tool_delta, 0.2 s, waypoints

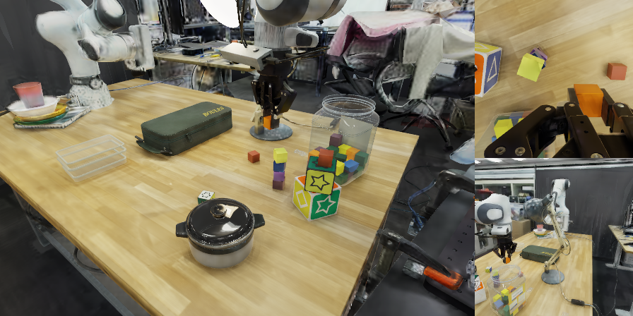R 74 254 631, -2 100 0, -54 -1 84, 26. Camera 405, -1 49 87, 100 3 0

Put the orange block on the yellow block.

R509457490501498491474
